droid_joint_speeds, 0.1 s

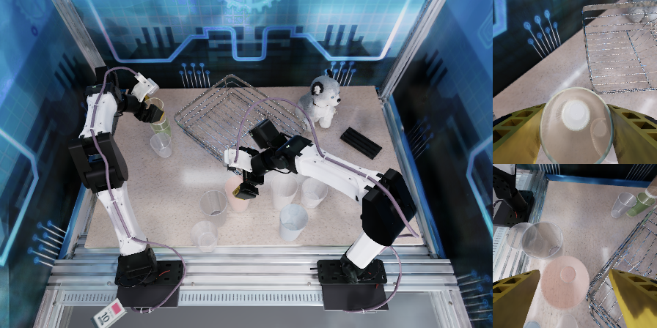R joints 44 95 74 -35 -29 -41, 243 41 176, 1 69 -72, 100 5 5, 92. L joints 14 126 114 -50 38 50, 533 332 164, 49 -51 -70, -73 -69 -1, 71. Camera -173 3 961, 51 1 -86, 0 -100 -1

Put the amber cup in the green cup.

[0.01, -0.01, 0.01, -0.01, 0.02, -0.01, 0.00, 0.00, -0.01, -0.01, 0.00, -0.01, 0.00, 0.36]
